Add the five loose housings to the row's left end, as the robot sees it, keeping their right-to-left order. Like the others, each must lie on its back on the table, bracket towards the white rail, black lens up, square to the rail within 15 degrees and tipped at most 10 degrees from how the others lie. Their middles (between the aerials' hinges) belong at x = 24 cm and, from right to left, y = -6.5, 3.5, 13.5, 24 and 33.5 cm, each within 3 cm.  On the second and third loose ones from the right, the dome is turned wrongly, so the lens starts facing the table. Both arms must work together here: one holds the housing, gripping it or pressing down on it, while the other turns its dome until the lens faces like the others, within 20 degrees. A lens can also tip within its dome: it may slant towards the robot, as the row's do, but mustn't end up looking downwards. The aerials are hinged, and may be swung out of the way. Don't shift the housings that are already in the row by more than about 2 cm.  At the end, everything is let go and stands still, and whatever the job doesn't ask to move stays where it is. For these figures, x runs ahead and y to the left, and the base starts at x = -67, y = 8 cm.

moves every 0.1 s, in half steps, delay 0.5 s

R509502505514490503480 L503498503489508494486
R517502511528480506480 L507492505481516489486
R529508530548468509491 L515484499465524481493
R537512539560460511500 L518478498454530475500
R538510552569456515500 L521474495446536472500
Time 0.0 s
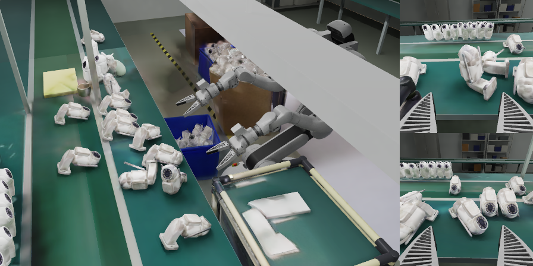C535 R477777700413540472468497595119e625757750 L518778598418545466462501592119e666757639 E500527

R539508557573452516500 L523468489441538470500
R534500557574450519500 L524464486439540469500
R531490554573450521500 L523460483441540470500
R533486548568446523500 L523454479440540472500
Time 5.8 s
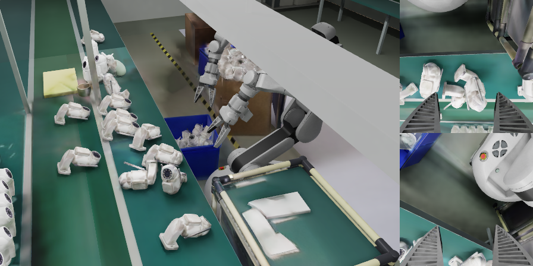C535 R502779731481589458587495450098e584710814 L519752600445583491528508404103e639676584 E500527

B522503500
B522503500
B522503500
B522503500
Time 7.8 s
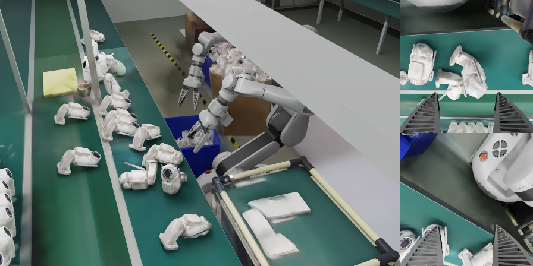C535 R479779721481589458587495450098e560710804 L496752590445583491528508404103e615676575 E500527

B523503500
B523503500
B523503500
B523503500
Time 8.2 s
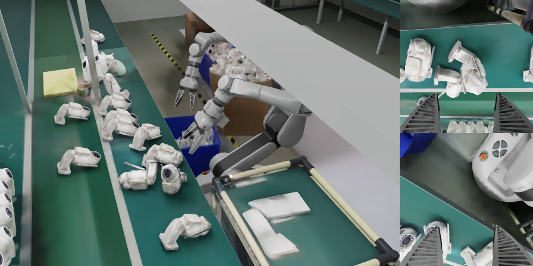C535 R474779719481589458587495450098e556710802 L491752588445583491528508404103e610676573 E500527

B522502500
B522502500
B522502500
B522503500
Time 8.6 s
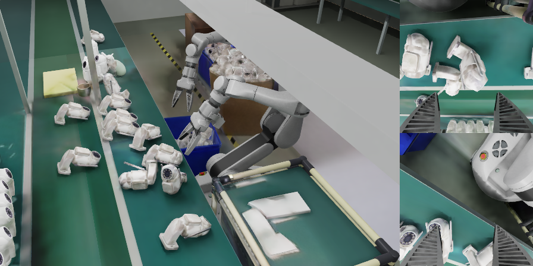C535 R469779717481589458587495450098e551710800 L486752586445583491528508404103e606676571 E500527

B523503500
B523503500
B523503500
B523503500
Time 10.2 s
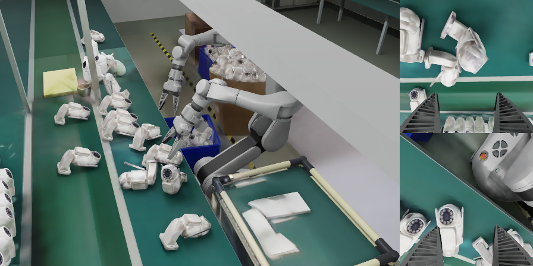C535 R451779709481589458587495450098e532710792 L467752578445583491528508404103e587676563 E500527

B523503500
B523503500
B523503500
B523503500
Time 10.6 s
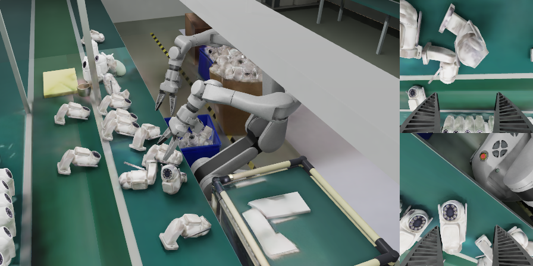C535 R446779707481589458587495450098e527710790 L463752576445583491528508404103e582676561 E500527

B522503500
B522503500
B522503500
B522503500
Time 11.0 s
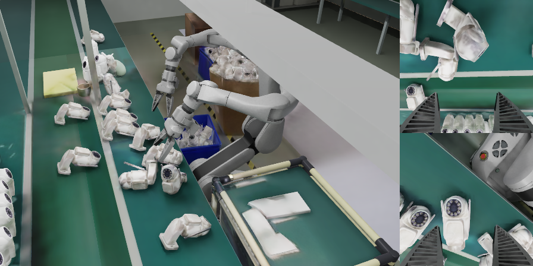C535 R441779705481589458587495450098e523710788 L458752574445583491528508404103e577676559 E500527

B523503500
B523503500
B523502500
B523502500
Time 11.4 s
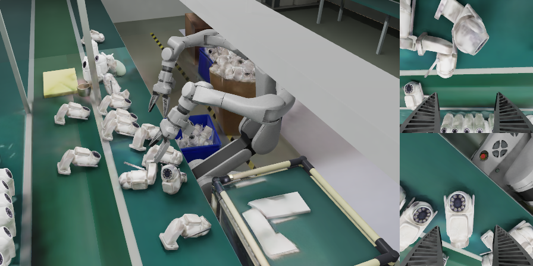C535 R436779703481589458587495450098e518710786 L453752572445583491528508404103e573676557 E500527

B522502500
B522503500
B517503500
B512503500
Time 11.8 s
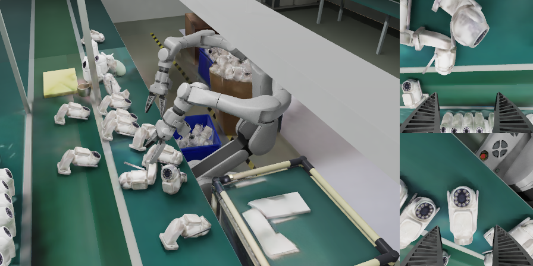C535 R432779701481589458587495450098e513710784 L449752570445583491528508404103e568676555 E500527

B508502500
B505502500
hold
hold
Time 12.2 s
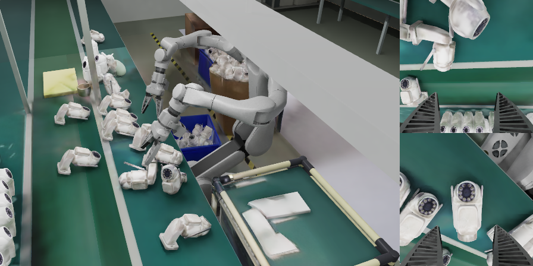C535 R427779699481589458587495450098e509710782 L444752568445583491528508404103e563676553 E500527

hold
hold
R500522489
R499544478502502501500
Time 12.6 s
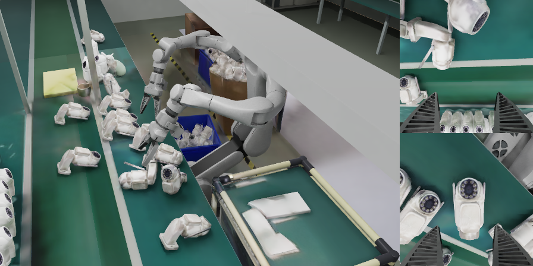C535 R425779698481589458587495450098e507710781 L442752567445583491528508404103e561676552 E500527

R497574467
R498592459
R493580461
R492562465
R494544476
R497530484
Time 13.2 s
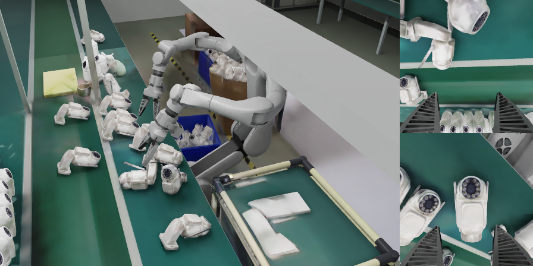C535 R423784696479589460586497449098e506713779 L442752567445583491528508404103e561676552 E500527

R498516493
R501510498
R502506501500500500460
R502506501501500498460
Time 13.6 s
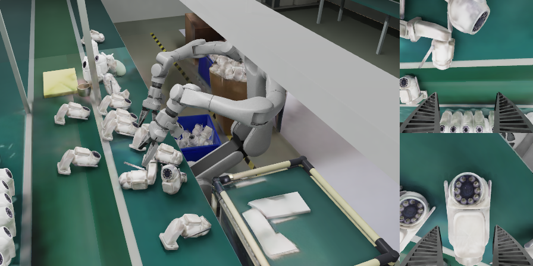C535 R422797690480589460586496449098e504721774 L442752567445583491528508404103e561676552 E500527

R502504501501500498460
R502504501500500500460
R501504503502500501460
R501504503
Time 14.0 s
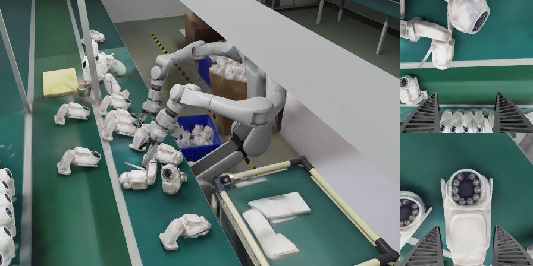C535 R421800688480589459586496449089e504723772 L442752567445583491528508404103e561676552 E500527

R503504503
R503504503
R501504503
R501504503
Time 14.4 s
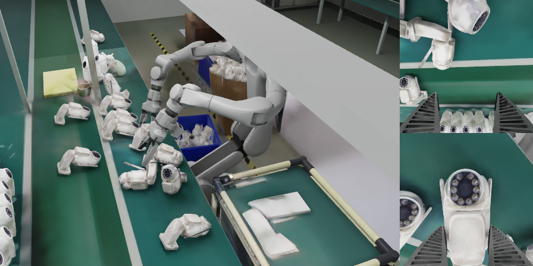C535 R421800688480589459586496449080e504723772 L442752567445583491528508404103e561676552 E500527

R501504503
R503504503
R503504503
R501480503
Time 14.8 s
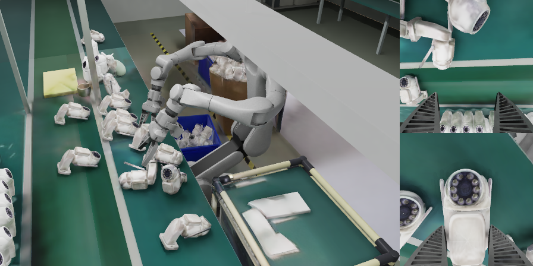C535 R421800688480589459586496449080e504722772 L442752568445583491528508404103e561676552 E500527

R501456503
R488434481484518503490
R476428461470532506490
R462468439477548500490
R447494417483560489490
R430496387497560486490e422548350
R414488373510560484490e398514306
R397484367520556490490e395484279
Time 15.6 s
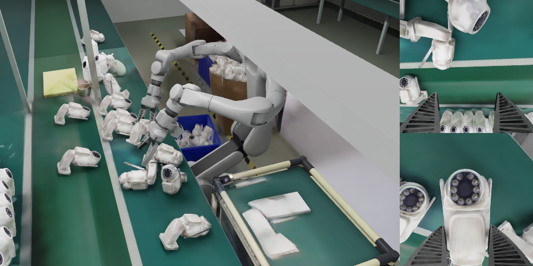C535 R419789686475586455582494443080e503722772 L442752568445583491528508404103e561676552 E500527

R390484364527550497490e409458259
R423498396516530502490e449464330
R461514433501510503490
R482532485
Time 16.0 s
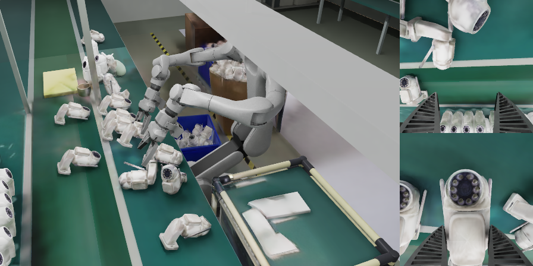C535 R411791677464585460558487420080e500729759 L441752568445583491528508404103e561676552 E500527

R491526495
R495512496
R499508497
R499506497
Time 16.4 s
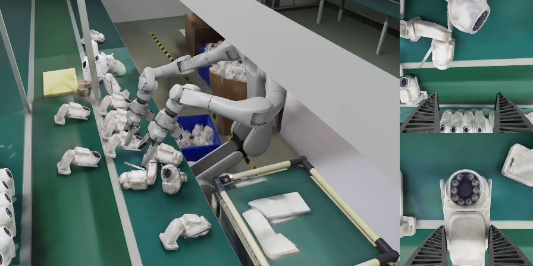C535 R396794660459590482535497406080e487727727 L442752567445583491528508404103e561676552 E500527

R499506497
R501504498
R501502498
R501502498499500502515e497496508
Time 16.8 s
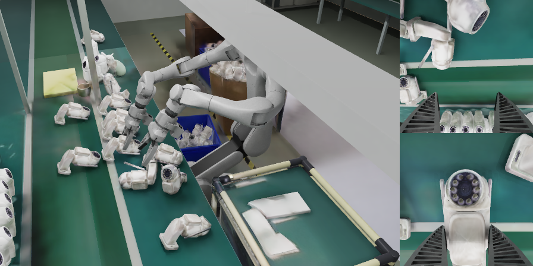C535 R395798659459590482535497406080e487727724 L442752567445583491528508404103e561676552 E500527

R499500497499500502515e497494508
R497498497498500499514
R498494495
R501496496
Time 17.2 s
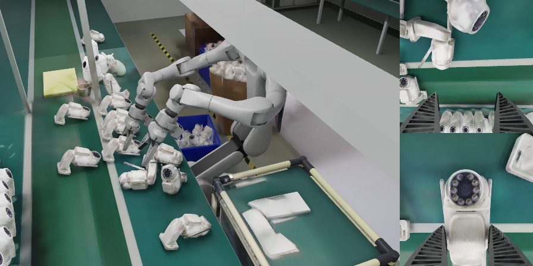C535 R395799659459590482535497406080e487728725 L442752567445583491528508404103e561676552 E500527

R503500497
hold
hold
hold
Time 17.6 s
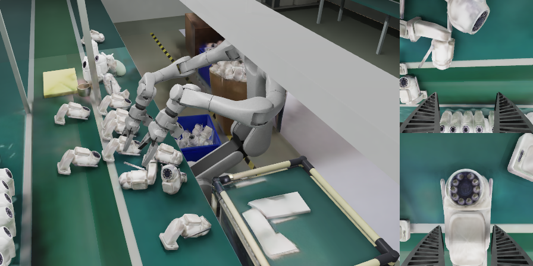C535 R394800659459589482534498406092e487727726 L442752567445583491528508404103e561676552 E500527

hold
hold
hold
hold
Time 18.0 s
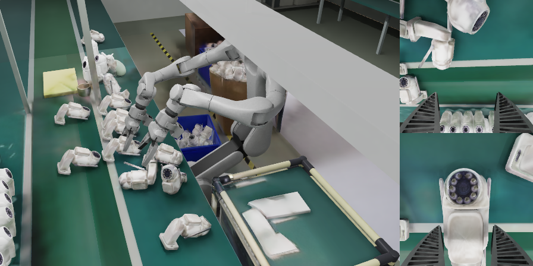C535 R395799658459589482535497406092e487727726 L442752567445583491528508404103e561676552 E500527

R509480503
R519458507
R537430509505504498500
R556416510510508495500
R567428491522518487507e444362501
R557432483531532484507
R558420476539544482500e452262380
R566408471544552484500e488272323
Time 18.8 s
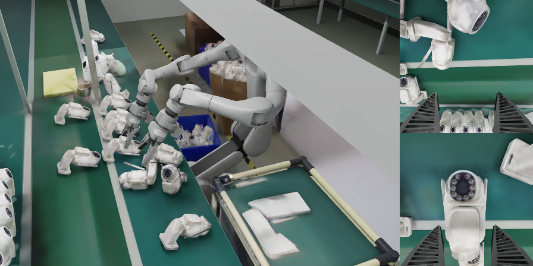C535 R398793659459590483534497406092e486725727 L442752567445583491528508404103e561676552 E500527

R576408466529552496500e505300365
R581408453514546509500e512332415
R590432448485530524500e507346505
R599470451465508532500
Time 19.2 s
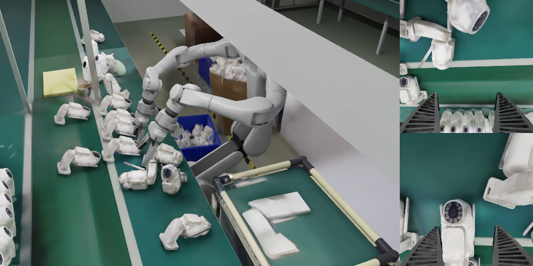C535 R416790656472596497528506404098e480709725 L442752567445583491528508404103e561676552 E500527

R608492461461502530500e506414553
R614496461465502532500e512438513
R588492469483502524500
R561494480497504514500
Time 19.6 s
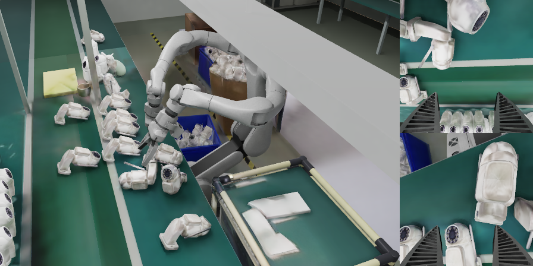C535 R436781650481597515504517401098e478681709 L442752567445583491528508404103e561676552 E500527

R529496485502502505500
R512500496e507492481
R504502500e505492493
hold
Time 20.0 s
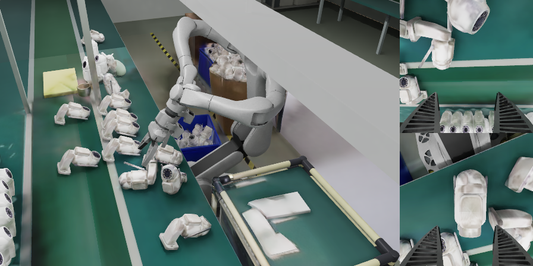C535 R456780643464593497500496400098e480666714 L442752567445583491528508404103e561676552 E500527

hold
hold
hold
R492520499
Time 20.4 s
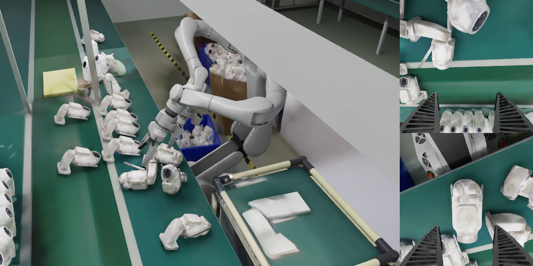C535 R462779641461592497499496400098e481665708 L442752567445583491528508404103e561676552 E500527

R481540499
R475568499498500499500
R471584498
R477576500
R483560500
R490542498
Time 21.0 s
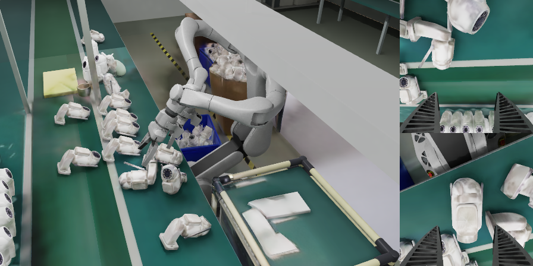C535 R460781641460592497498496400098e481666707 L442752567445583491528508404104e561676552 E500527

R494530500
R499516497
R501508498
R501504498500500500460
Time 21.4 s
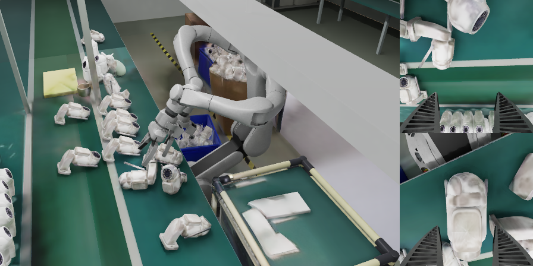C535 R454795641460592497498496400098e480674706 L442752567445583491528508404104e561676552 E500527

R501504498500500500460
R503504499500498500460
R503504499500498500460
R503504499500500500460
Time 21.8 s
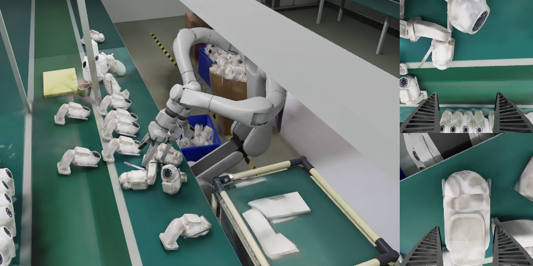C535 R453799641460592497498496400098e479677706 L442752567445583491528508404104e561676552 E500527

R503504499
R503504499
R503504499
R503502499
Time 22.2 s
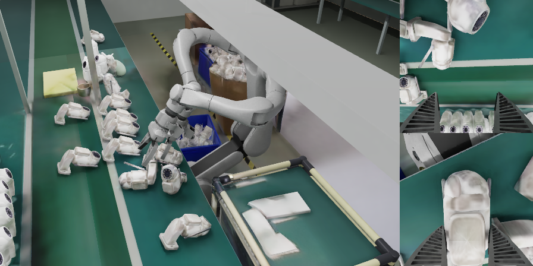C535 R453799641460592497498496400080e479677706 L442752567445583491528508404104e561676552 E500527

R503504499
R503504499
R503504499
R503504499
R503502499
R493484495 L498498512505506504500
R484466492 L495494524509512510500
R459434485491506497490 L497490537513522516500
R440414482483512494490 L498490551518530520500
R418406485468524488490 L501492556522534521500
R409410486456532482490 L502492558523534523500
R400412493451540476490 L503492561523534525500
R402414494453540472490 L501490560523534525500
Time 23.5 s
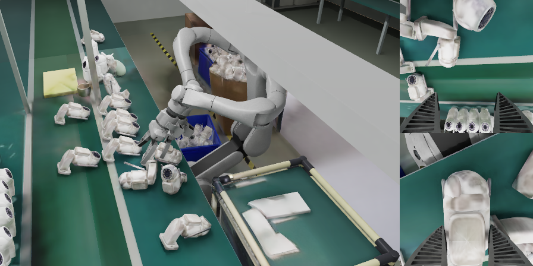C535 R451796640461592497498495400080e479675708 L440750571440580499521514403104e565676550 E500527

R402416494454540468490 L499488561524532528500
R408424496456540464490 L495486560523532530500
R411430497460536464490e498552518 L495488554521528529500
R418436498464534463490e494554493 L496492552520526527500
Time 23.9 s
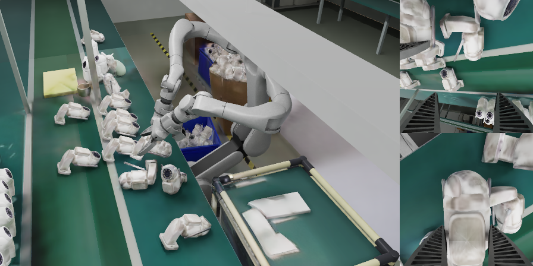C535 R437780637469593481480474406080e478672723 L438747582430567526493530405104e574680548 E500527

R441460499474526471490 L496496539517520519500
R458476499482516480490 L496500528510514512500e486534503
R485490494491506490490 L497500514504506506500e495524502
R497498497 L501510509
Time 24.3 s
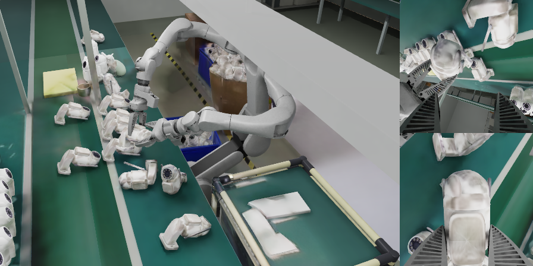C535 R420764634482589458448455427080e477677735 L437744595428545553464540416104e579685547 E500527

R506500496 L500508504
R503500497
hold
hold
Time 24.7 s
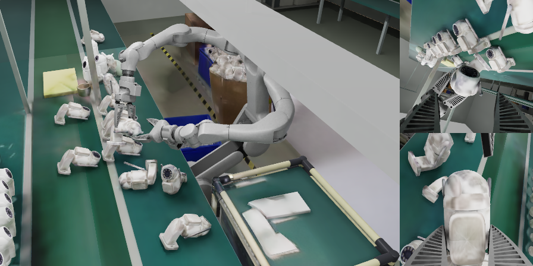C535 R410756634489584446430455444080e476684733 L435742601430531565448541425104e577690547 E500527

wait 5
L486510510503498499500
L472518519507498498500
L454522538507498498500
L443526551507498498500
L452518550
L464512540
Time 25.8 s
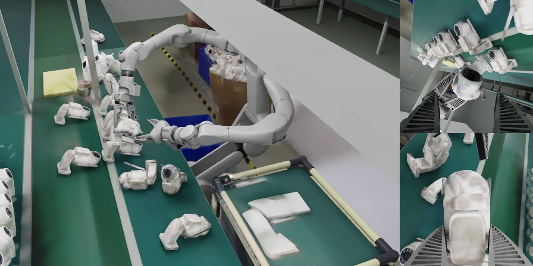C535 R410756633490583446430455445080e476685733 L435744602431531565448542425104e575692548 E500527

L473508526
L480506518
L490502509
L496500505
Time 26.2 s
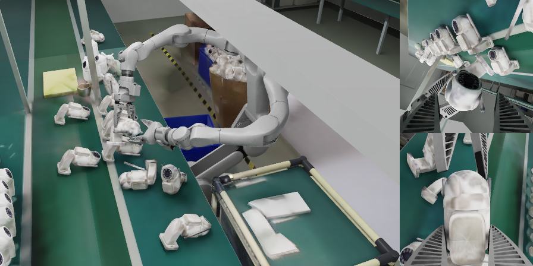C535 R410756633490583446430455445080e476685733 L426748609430529565450545426104e568696550 E500527

hold
hold
hold
hold
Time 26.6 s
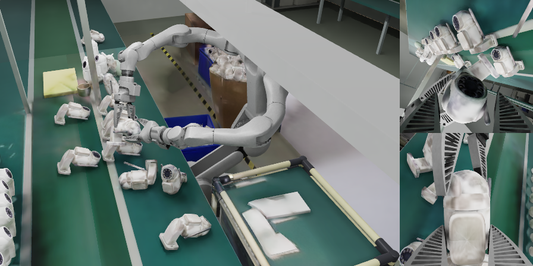C535 R410756633490583446430455445080e476685733 L422750613430529565450546427104e562699552 E500527

L498500499500500500495
L498500499500500500495
L500500500500500500493
L502500501500500500493
L500500500500500500493
L500500500500500500493
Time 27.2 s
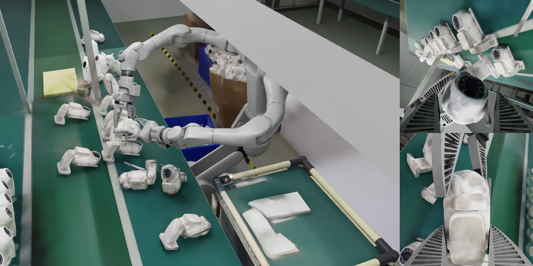C535 R410756633490583446430455445080e476685733 L421750614430529565450546426103e562699552 E500527

L501500498500500500493
L501500498500500500493
L501500498500500500493
L501500498500500500493
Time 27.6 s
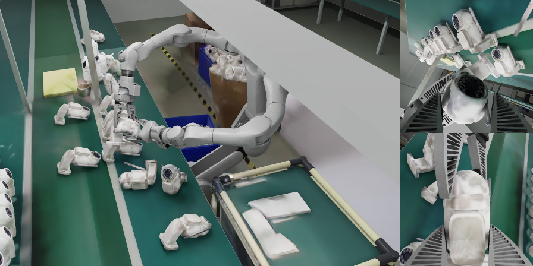C535 R410756633490583446430455445080e476685733 L421750614430529565450546426092e562699552 E500527

L499502497500500500493
L499502497500500500493
L499500497500500500495
L498500499498500499495
